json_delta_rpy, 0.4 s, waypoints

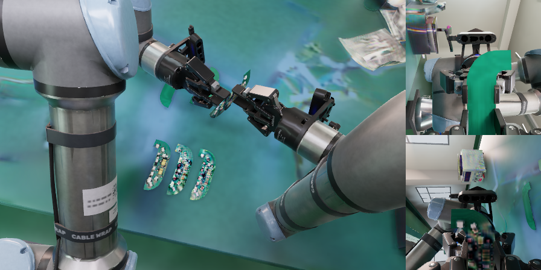R 439 -13 193, 48 86 -17, -9 -15 -98, 33. L 424 16 189, -48 -86 18, 9 16 98, 32. Camera -2 3 861, 44 5 -89, 20 -98 4

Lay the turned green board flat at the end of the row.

{"right": {"position": {"x": 0.5, "y": 0.3, "z": 0.1}, "grip": 0.20}, "left": {"position": {"x": 0.3, "y": 0.3, "z": -0.1}, "grip": 0.58}}
